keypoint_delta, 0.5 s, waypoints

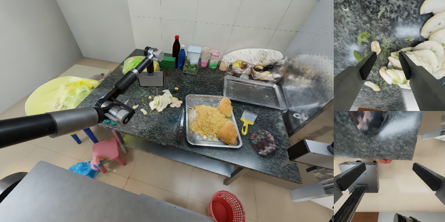R 517 554 184, 2 100 3, 97 -2 -26, 82. L -93 612 687, 1 100 4, 100 -1 -1, 38. Base. Head 16 50. Camera 658, 0 75 66, 100 0 0

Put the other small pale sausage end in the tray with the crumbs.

R500500500500500500500500500 L475514506494502493503501494 B500500500
